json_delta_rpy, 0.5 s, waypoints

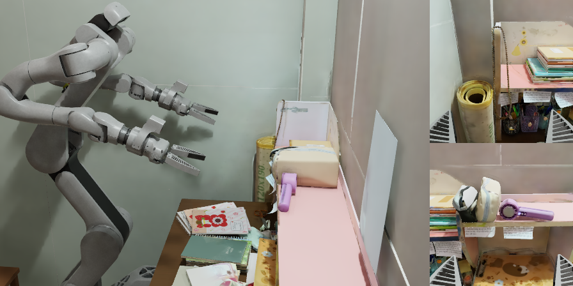R 346 -271 399, 94 -3 -34, -2 -100 2, 119. L 340 262 393, 94 0 -35, 0 -100 0, 119. Camera 543 -1768 1023, -9 93 -34, 100 10 0

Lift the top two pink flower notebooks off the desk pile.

{"right": {"position": {"x": 28.2, "y": 53.5, "z": -56.8}, "rotation": {"roll": -17.9, "pitch": 7.5, "yaw": 24.2}, "grip": 0.75}}
